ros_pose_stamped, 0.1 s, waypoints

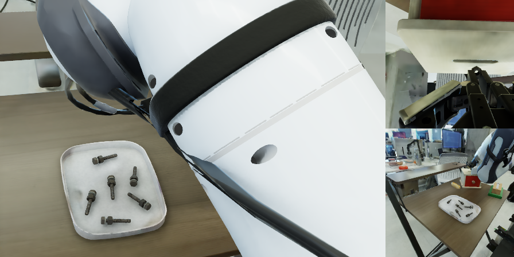R 733 -155 136, 67 -47 -57, 57 82 -1, 11. Camera -97 213 690, 74 -22 -63, -17 -98 15
pose: {position: {x: 0.7333, y: -0.1554, z: 0.1364}, orientation: {x: 0.262, y: 0.848, z: -0.142, w: 0.439}}
gripper: {position: 0.0114}

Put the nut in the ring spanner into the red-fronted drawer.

pose: {position: {x: 0.7338, y: -0.1575, z: 0.1291}, orientation: {x: 0.262, y: 0.847, z: -0.142, w: 0.440}}
gripper: {position: 0.0000}
